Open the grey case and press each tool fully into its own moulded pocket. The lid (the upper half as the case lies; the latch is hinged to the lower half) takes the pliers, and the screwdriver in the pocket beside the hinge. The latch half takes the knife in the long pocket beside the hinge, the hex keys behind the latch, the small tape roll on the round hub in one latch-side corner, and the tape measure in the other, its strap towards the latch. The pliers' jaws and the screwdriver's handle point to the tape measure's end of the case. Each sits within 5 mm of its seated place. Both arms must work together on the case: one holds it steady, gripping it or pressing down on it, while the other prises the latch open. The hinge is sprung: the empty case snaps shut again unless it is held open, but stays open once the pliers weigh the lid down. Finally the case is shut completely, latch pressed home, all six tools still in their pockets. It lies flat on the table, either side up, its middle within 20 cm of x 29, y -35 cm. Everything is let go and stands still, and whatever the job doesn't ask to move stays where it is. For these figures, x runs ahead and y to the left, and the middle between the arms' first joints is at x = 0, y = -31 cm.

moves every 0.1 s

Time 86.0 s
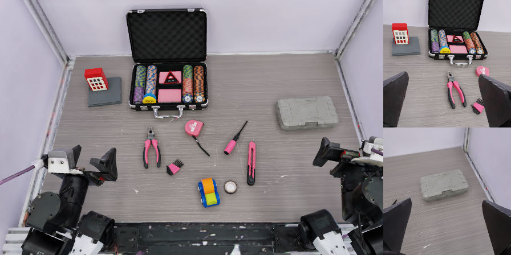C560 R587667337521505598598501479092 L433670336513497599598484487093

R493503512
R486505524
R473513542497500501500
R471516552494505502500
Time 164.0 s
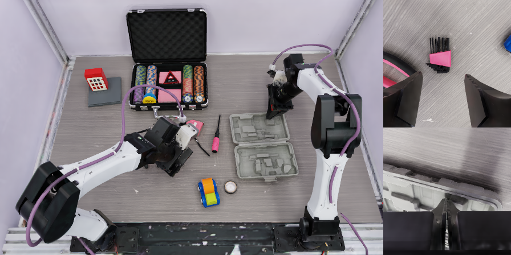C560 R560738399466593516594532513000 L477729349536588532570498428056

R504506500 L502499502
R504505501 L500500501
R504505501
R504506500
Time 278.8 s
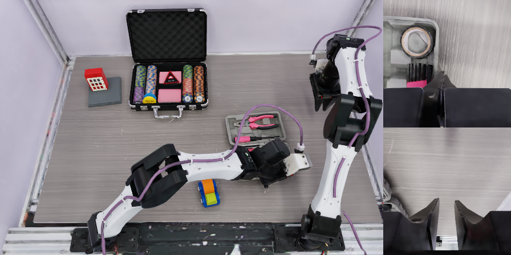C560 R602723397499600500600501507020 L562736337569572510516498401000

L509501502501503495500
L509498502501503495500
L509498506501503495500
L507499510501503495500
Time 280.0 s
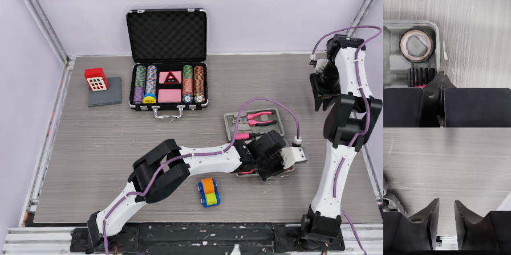C560 R602723397499600500600501507020 L563737342571570505512495401000

L503496515503499499500
L503497513503499499500
L503497513503499499500
L503497513503499499500
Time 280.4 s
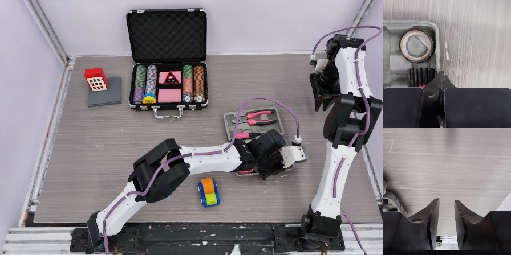C560 R602723397499600500600501507020 L563737342572570505512496401000

L503497512503499499500
L502497509
L500498505
L500498502
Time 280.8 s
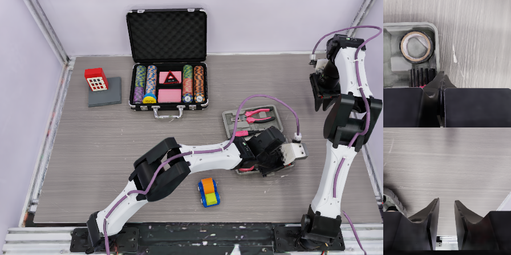C560 R602723397499600500600501507020 L564736345572569507512497401000

hold
hold
hold
hold
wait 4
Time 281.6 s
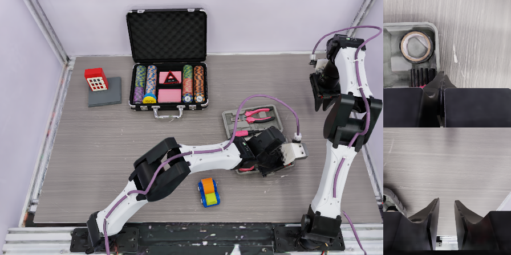C560 R602723397499600500600501507020 L563736345572569507512498401000

hold
R491500489505486496506 L501493494
R482500478509473492506 L502486488
R474499469512461489505 L501468487
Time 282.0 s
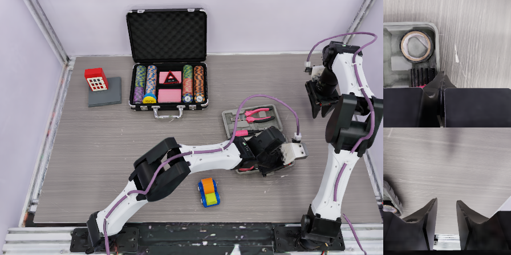C560 R598725389501600499598499519025 L563737346572569508513499401000

R472493479519455487500 L500449487
R476497489522453486500 L475442491499495500500
R479505487520453485500 L453440495498491500500
R480508486518453484500 L430448497497487501500
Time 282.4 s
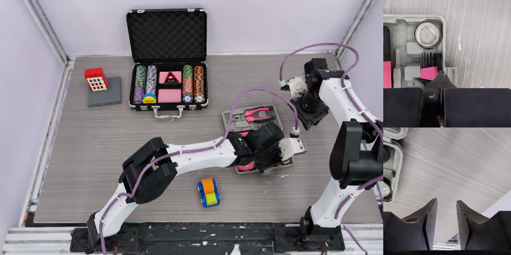C560 R588721378506598520579483559025 L556724346569571515519502402000

R479508486517453484500 L419462501495485503500
R477505486518453484500 L415476505493483505500
R476504485518453484500 L415485502492482506500
R475503483517453484500 L414486495492482506500
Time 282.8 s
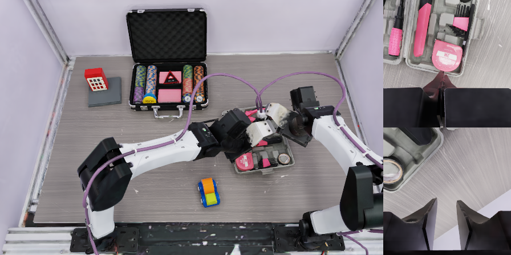C560 R579722368504592539542463583025 L530714352562573527537503407000

R474503482517453484500 L414483490492482505500
R469509481514459485500 L410477485491480504500
R465516480512464487500 L407475483491479503500
R465523485507477490500 L402478479490477504500
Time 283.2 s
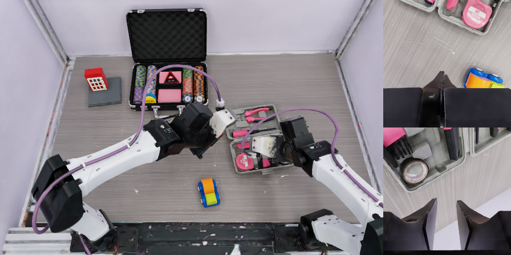C560 R568722359494585553500447585025 L503703353554574539556503417000

R470527488503488493500 L401482476489477505500
R484521496501497495500 L400486474488477506500
R495515501501502497500 L401489474487478506500
R503512502500505498500 L401491472487478505500
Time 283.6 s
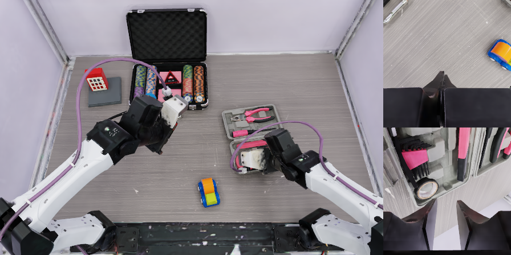C560 R561725357491583555489445583025 L471692352540576552577503436000

R505512501499505498500 L403492471488479503500
R504513500498503498500 L406490471491481501500
R504514499498503498500 L412486471493484499500
R503512499498502498500 L419481474496487496500
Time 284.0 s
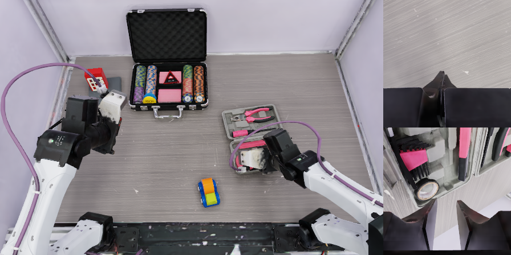C560 R562727357494584554491445583025 L435686349517578560594505467000

R502507499 L425478477499490494500
L430478481501492492500
L434478484503495491500
L469485492503504491500
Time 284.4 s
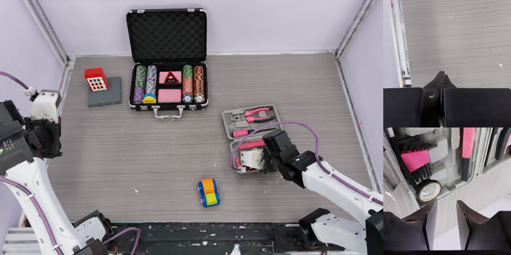C560 R562728357495584554492445583025 L402677342497576564600508495000

L499495500502511490500
L525502504502516490500
L527498502504512491500
L524497502504509492500
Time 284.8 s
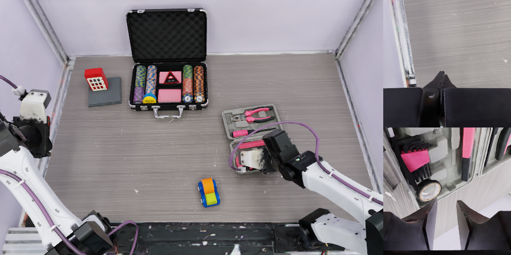C560 R562728357495584554492445583025 L400678342503578563599505489000

L522497503504507492500
L519498503503506493500
L515499503502504494500
L510500503501503495500
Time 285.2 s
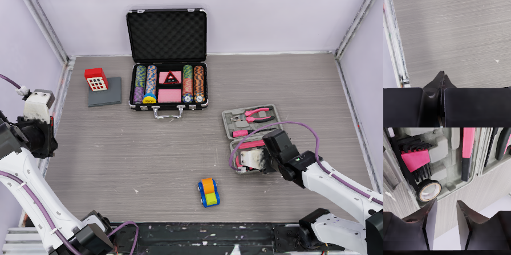C560 R562728357495584554492445583025 L404677342510576565599501484000

L505501502501501497500
L502501501
hold
hold
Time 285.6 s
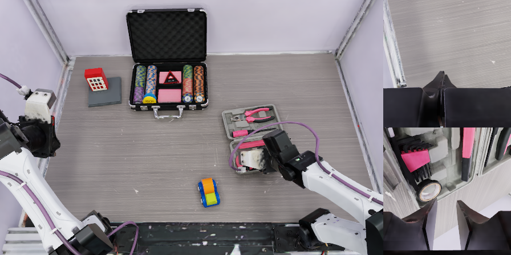C560 R562728357495584554492445583025 L405677343512575565599499483000

L499502500
L499502500
L499502500
L498502500
L498501500
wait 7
R500501505
R500502511500498501500
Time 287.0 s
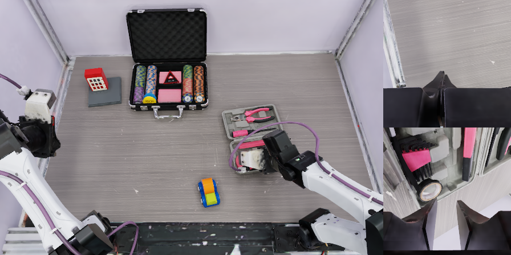C560 R562729357496584554491446584025 L405677343512575565599499483000

R500505521500496501500
R499505531501495501500
R496504538503494502500
R492500543505493503500
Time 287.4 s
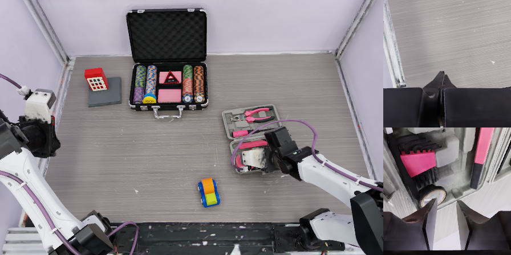C560 R565735360497588547488453587025 L405677343512575565599499483000

R489498543508494505500
R488498541509496505500
R488495532509497505500
R488494525507497505500
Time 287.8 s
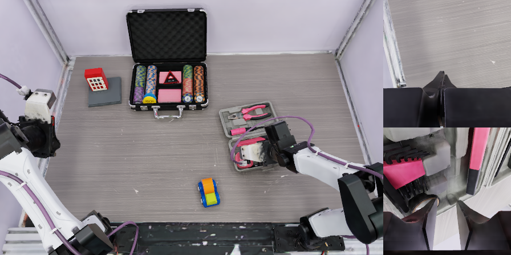C560 R564737367496586551485449585025 L405677343512575565599499483000

R489496519505498505500
R491499516503498505500
R491500517503499505500
R491502516503499505500
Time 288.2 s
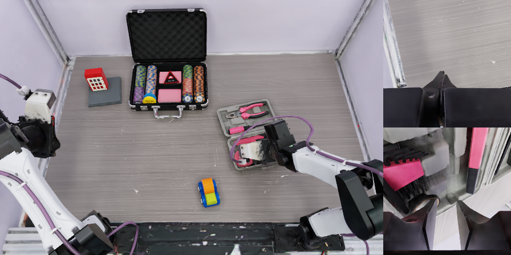C560 R564737369496585552485448584025 L405677343512575565599499483000

R491502514502499505500
R492502511501498505500
R492501508500498505500
R491498508501498505500
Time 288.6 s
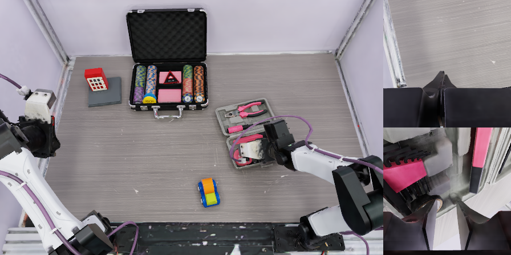C560 R564738370496585553485447584025 L405677343512575565599499483000

R491497508502498505500
R491498508501498505500
R491497508501498505480
R491497507501498504480
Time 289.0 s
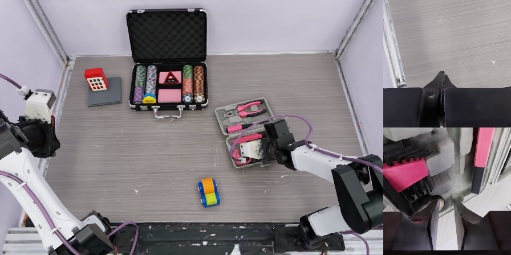C560 R563739371494585552485448584013 L405677343512575565599499483000

R492496507502498504487
R496494507503500502500
R499494506503501500500
R500494506503501500500
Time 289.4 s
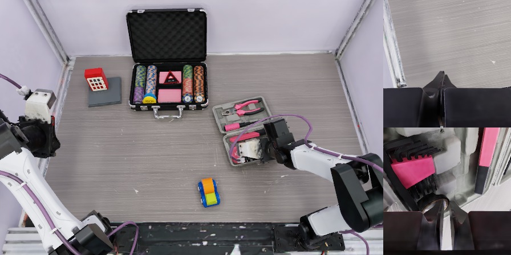C560 R562739371490585551485448584007 L405677343512575565599499483000

R501494505503501499500
R501495504503501499500
R502496503
R502497503
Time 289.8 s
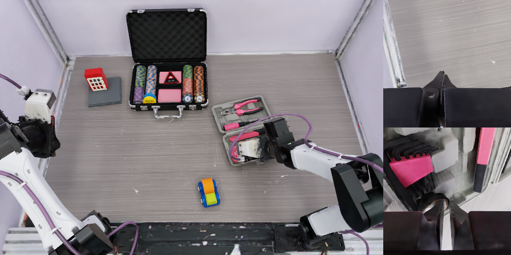C560 R561738372490585552486447584007 L405677343512575565599499483000

R502493499
R503490496
R503487493
R505485491
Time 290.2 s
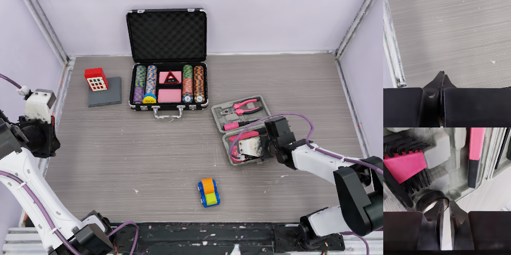C560 R561735373489582556487443581007 L405677343512575565599499483000

R505486488
R506489484495501498500
R507486483494501497500
R507481483493501497500
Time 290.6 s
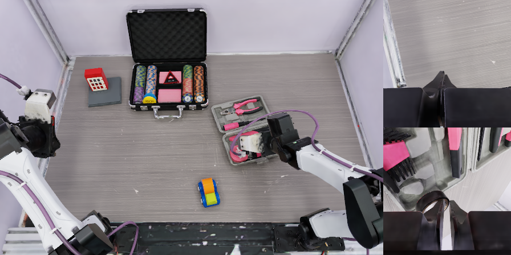C560 R561728374488580558487441579007 L405677343512575565599499483000

R506477483493501497500
R507476483492501497500
R507489481491501496500
R508502480491501496500
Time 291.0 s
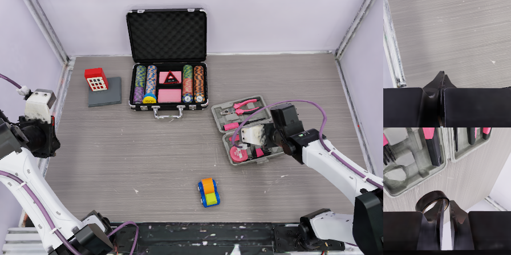C560 R560717375488579560488439578007 L405677343512575565599499483000

R508512479490501496500
R507514480491501496500
R507512483492501497500
R506511484493501497500
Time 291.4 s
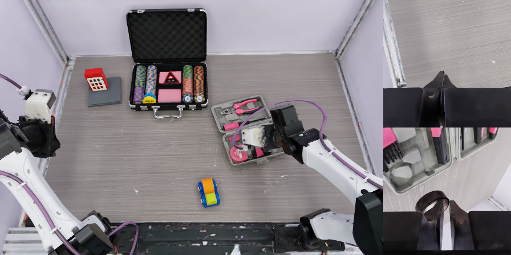C560 R561718373489581557487442580007 L405677343512575565599499483000

R506510486494501497500
R505507489496501497500
R504506492497501498500
R503505495
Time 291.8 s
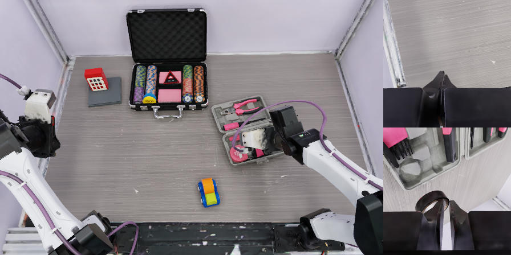C560 R562719370490584554487445583007 L405677343512575565599499483000

R503505497
R502504498
R501503499
hold
